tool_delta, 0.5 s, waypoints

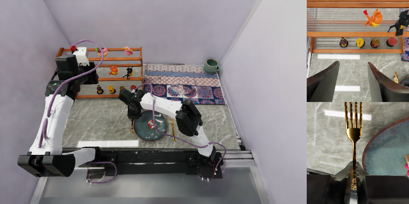R -113 778 352, -22 96 19, 98 21 5, 8. L -305 534 474, -2 49 87, 100 1 2, 54. Camera 859, 2 86 52, 100 -2 0

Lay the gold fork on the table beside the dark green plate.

R462470529479504499492 L500500500500500500501
